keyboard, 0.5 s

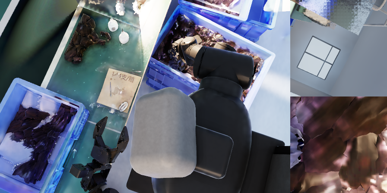R 180 1370 514, -1 100 -4, 51 -3 -86, 82. L -107 883 111, 34 -28 90, 79 -42 -44, 89. Camera 1084, 0 98 22, 100 0 0

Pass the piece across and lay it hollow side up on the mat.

R> r3 x2 L> x1
